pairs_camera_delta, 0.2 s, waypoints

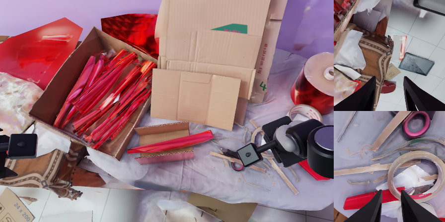R 286 101 594, 24 41 88, -32 -83 47, 24. L -331 117 500, 11 42 90, 15 89 -43, 35. Camera 664, -10 -43 -90

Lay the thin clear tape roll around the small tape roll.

R: position x=+1 y=+0 z=+0 rotation rx=-0.2 ry=+0.3 rz=-0.3 grip=+2 | L: position x=-3 y=+2 z=-2 rotation rx=-0.5 ry=-0.5 rz=-0.3 grip=+1
